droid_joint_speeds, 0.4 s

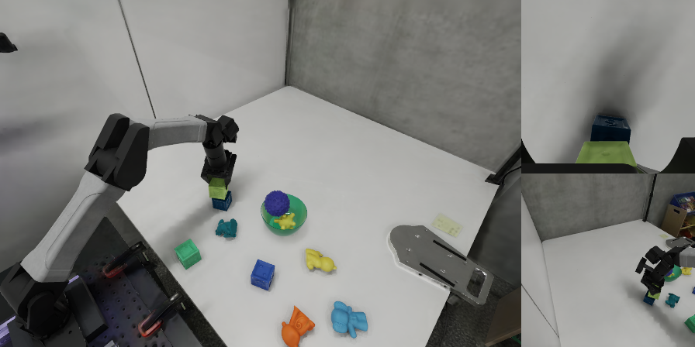R joints 11 150 126 -51 -7 -24, 508 108 104, 22 17 -96, 59 -81 -1, 47. Camera 168 -418 741, 52 50 -69, 70 -71 1

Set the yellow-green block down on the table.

[0.23, -0.04, -0.20, 0.15, 0.13, 0.30, 0.44]
